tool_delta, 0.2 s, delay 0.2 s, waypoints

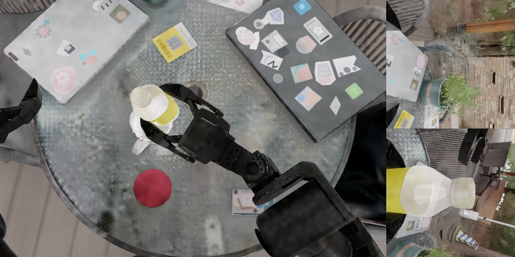R -70 662 209, -76 33 56, 52 -21 83, 59. L -332 664 280, 27 27 92, 96 0 -28, 94. Camera 873, 0 97 24, 100 0 0

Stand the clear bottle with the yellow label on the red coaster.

R500454482512504510459
